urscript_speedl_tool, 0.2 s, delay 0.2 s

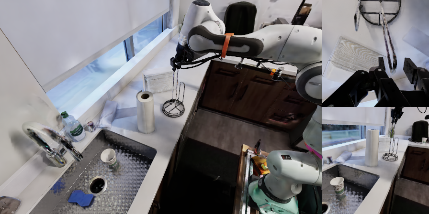R 89 460 769, -20 96 21, -74 0 -67, 36. Camera 805, 0 71 70, 100 0 0

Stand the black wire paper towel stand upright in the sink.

speedl(in_tool([-0.001, -0.002, 0.009, 0.00, 0.00, 0.00]), a=5)
rq_move(255)
